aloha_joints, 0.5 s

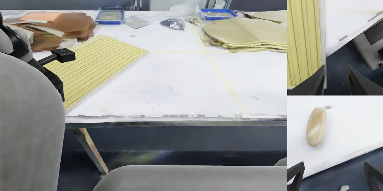R joints 42 69 86 -104 67 71 -20, 351 -635 91, 68 -25 -69, -34 -94 0, 89. L joints -49 112 -37 -143 74 61 -23, 345 311 111, 17 -10 -98, -57 -82 -2, 32. Torso joints 439. Base. Camera 65 61 413, 69 0 -72, 1 -100 1
[-0.855, 1.962, -0.641, -2.496, 1.294, 1.064, -0.404, 0.36, 0.734, 1.203, 1.500, -1.824, 1.163, 1.237, -0.343, 0.99, 0.439, 0.000, 0.000, 0.000]

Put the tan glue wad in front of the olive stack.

[-0.855, 1.962, -0.641, -2.496, 1.294, 1.064, -0.404, 0.35, 0.734, 1.203, 1.500, -1.824, 1.163, 1.236, -0.343, 0.99, 0.439, 0.023, 0.007, 0.002]
